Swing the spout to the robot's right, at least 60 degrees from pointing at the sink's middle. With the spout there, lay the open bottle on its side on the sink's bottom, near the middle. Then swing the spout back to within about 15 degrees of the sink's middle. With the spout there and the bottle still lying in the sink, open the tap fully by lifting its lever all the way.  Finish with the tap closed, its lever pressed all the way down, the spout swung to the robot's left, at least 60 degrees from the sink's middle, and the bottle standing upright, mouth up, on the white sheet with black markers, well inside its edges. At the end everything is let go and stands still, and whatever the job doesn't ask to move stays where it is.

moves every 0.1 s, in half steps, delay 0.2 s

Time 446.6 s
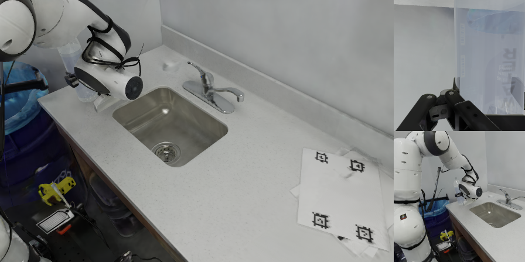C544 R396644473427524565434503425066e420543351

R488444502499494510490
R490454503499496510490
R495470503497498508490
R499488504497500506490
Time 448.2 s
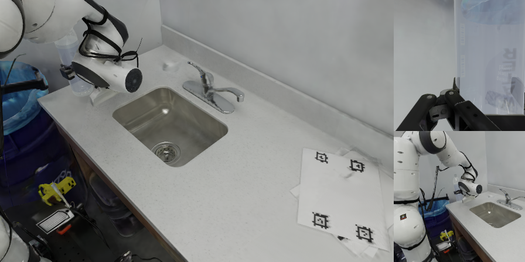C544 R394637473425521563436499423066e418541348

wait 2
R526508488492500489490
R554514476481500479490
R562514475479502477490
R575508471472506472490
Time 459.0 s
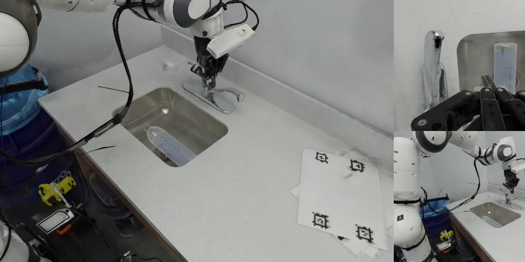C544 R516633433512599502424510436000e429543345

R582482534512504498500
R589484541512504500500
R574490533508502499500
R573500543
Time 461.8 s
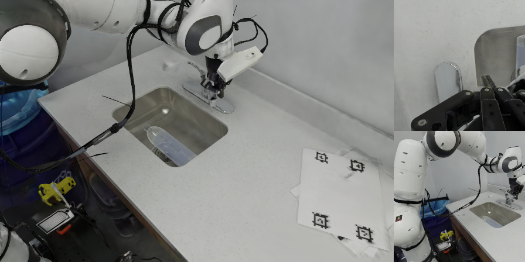C544 R520647438510599512421515440000e434547348

R402500492502508498500
R393500500504508499500
R413500497502508498500
R414500506502508498500
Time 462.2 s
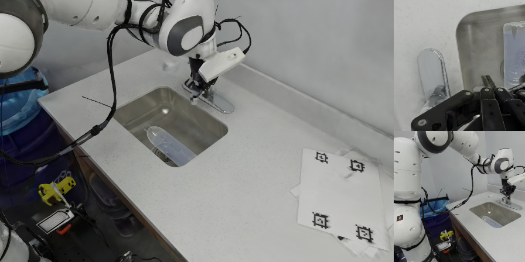C544 R508647439509599513420515441000e428543345

R413500514502508498500
R407500525504508499500
R425498517505506497500
R459452504503506496500
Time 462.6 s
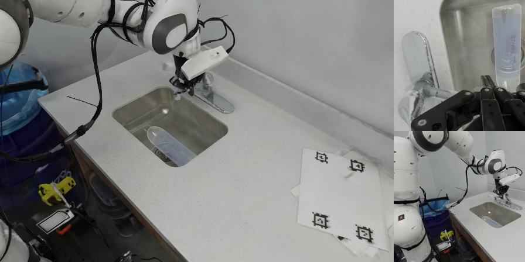C544 R496647442508599513419514443000e424541344

R492404489503506494500
R509396507504508488540
R513404534505510482540
R512430554505510477540
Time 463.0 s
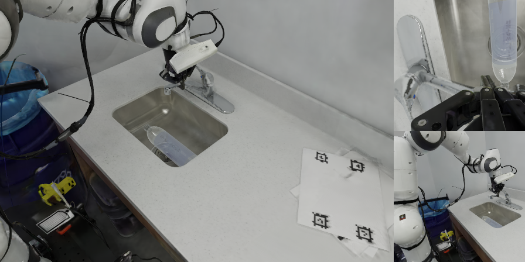C544 R491642446508599515419515443002e422540343

R510462572504510474537
R512480587506510471528
R518490600509512469519
R518498582508510475510
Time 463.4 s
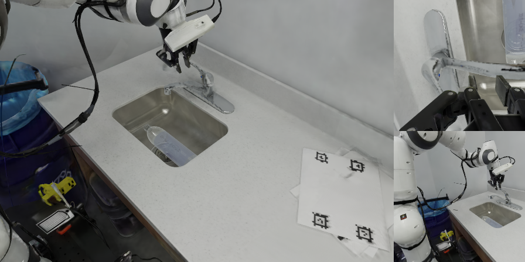C544 R492629453518597518419525446035e420539342

R527514581507510477500
R534524582507508477500
R535524568507508479500
R536544556504506484500
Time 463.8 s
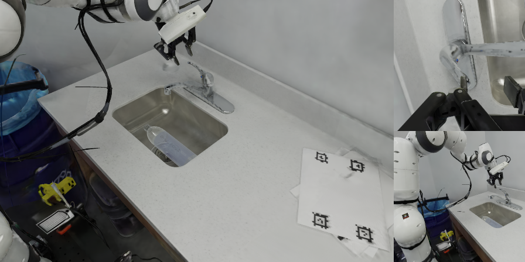C544 R493629465528594520421535450050e421542348

R538558542504504488500
R547556537503504490500
R552548534503504490500
R553518536503502492500
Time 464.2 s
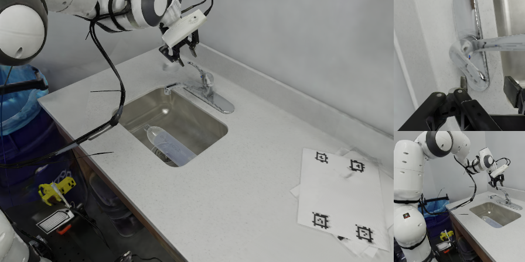C544 R496636471532592521421538452050e424547354

R555490540503502492500
R555470540503500492500
R555462538501500492500
R546474533
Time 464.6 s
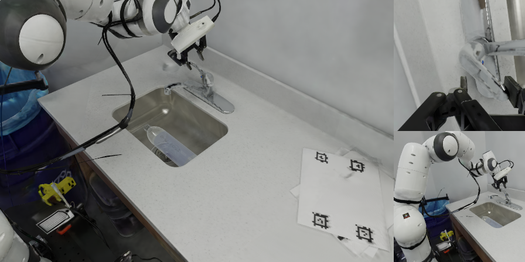C544 R503639475534592522421540453050e428551359

R538486528
R531496525
R527502522
R525504520
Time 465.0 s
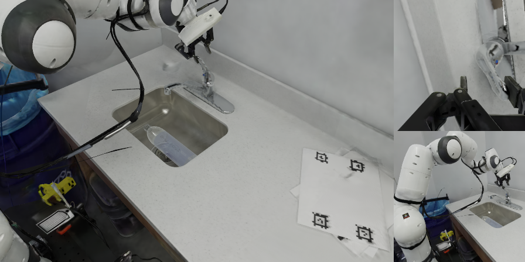C544 R509635479535591522421541454050e430554361

R521502519
R521498519
R520496517
R520494517
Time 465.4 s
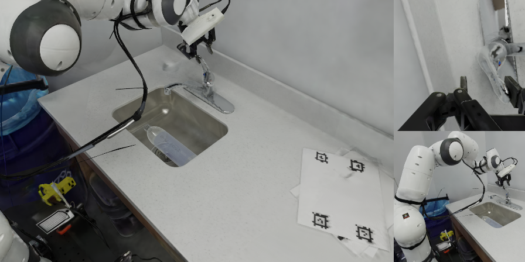C544 R510636479535592520421540454050e431556363

R520494517
R520494517
R520494517
R520494517
R520494517
R520494517
R520494517
R520494517
R520494517
R520494517
R495506503
R471516490
R462520482
R440526467
R426524453
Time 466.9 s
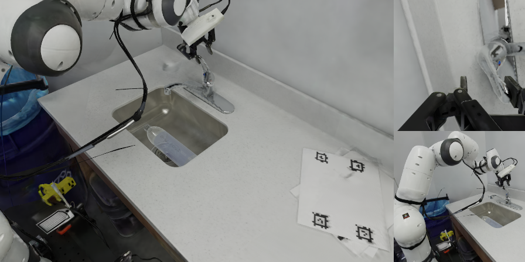C544 R509638480534592521421540453050e431556363

R427516447
R431516443501502494500
R441516445501502494500
R449520448501502494500
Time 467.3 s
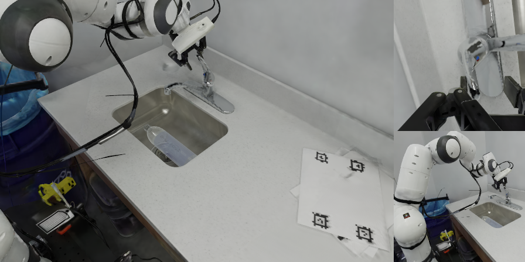C544 R501642477533592522422540452050e428553361

R458518455501502494500
R464518458501502494500
R469518463501502494500
R473518466501502494500
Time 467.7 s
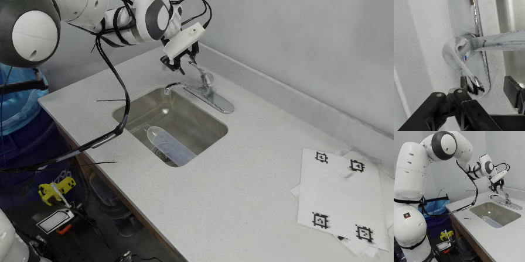C544 R495645474534592522422540452050e426549358

R475518466501502494500
R476518468501502494500
R476518468
R478516470
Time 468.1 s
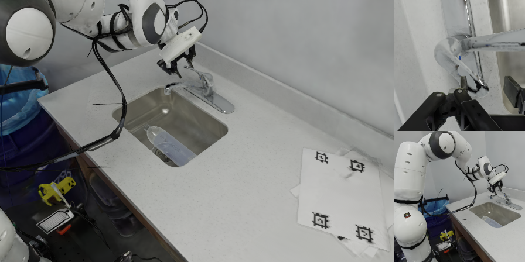C544 R493647472534592522422540452050e425548357

R482512473
R485506476
R485506476
R485506476
